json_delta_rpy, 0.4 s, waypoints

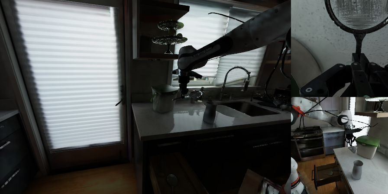R 586 -153 212, 5 -19 -98, -80 58 -16, 9. Camera 137 550 437, 76 -58 -29, -60 -80 2

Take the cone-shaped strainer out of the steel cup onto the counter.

{"arm": {"position": {"x": 19.4, "y": 31.7, "z": -120.1}, "rotation": {"roll": -7.4, "pitch": -5.7, "yaw": 2.7}, "grip": 0.00}}
